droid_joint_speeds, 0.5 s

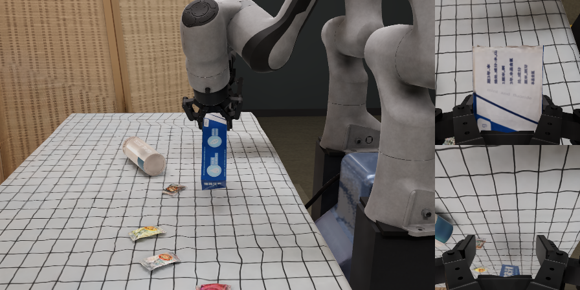R joints 14 -9 -15 -156 56 135 1, 388 -148 146, 5 62 -79, -100 4 -3, 60. L joints 20 -6 -30 -150 -56 130 81, 391 75 152, -8 -59 -80, -100 6 5, 50. Camera 374 1181 438, 1 -96 -29, -100 -1 0

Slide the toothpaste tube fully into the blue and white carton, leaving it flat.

[0.00, 0.00, 0.00, 0.00, 0.00, 0.00, -0.01, 0.30, -0.10, 0.12, -0.24, -0.06, 0.17, 0.59, -0.30, 0.88]
